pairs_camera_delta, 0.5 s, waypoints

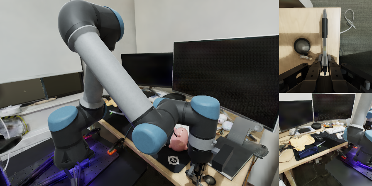R 203 304 478, 5 95 32, -75 25 -61, 10. Camera 487, -4 -94 -33

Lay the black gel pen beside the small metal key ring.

position x=-2 y=+10 z=+5 rotation rx=+0.2 ry=-0.1 rz=+0.2 grip=-10
